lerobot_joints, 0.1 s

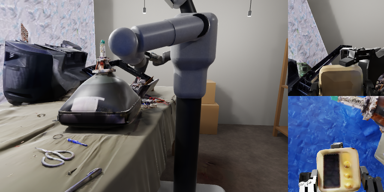R joints -58 59 38 -125 122 43 39, 294 -180 373, 42 89 16, 30 3 -95, 63. L joints -75 38 106 -125 -43 -19 26, 297 -157 376, 27 -93 24, -90 -33 -30, 72. Camera 102 1006 359, 12 -97 -21, -99 -12 0
{"right_j1.pos": -58.0, "right_j2.pos": 58.6, "right_j3.pos": 37.6, "right_j4.pos": -124.9, "right_j5.pos": 121.5, "right_j6.pos": 42.9, "right_j7.pos": 39.0, "right_grip.pos": 87, "left_j1.pos": -74.7, "left_j2.pos": 37.7, "left_j3.pos": 106.4, "left_j4.pos": -124.7, "left_j5.pos": -42.8, "left_j6.pos": -19.4, "left_j7.pos": 25.8, "left_grip.pos": 99}

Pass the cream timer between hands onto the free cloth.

{"right_j1.pos": -58.0, "right_j2.pos": 58.6, "right_j3.pos": 37.6, "right_j4.pos": -124.9, "right_j5.pos": 121.5, "right_j6.pos": 42.9, "right_j7.pos": 39.0, "right_grip.pos": 31, "left_j1.pos": -74.8, "left_j2.pos": 36.4, "left_j3.pos": 105.9, "left_j4.pos": -124.1, "left_j5.pos": -43.4, "left_j6.pos": -18.8, "left_j7.pos": 26.1, "left_grip.pos": 100}
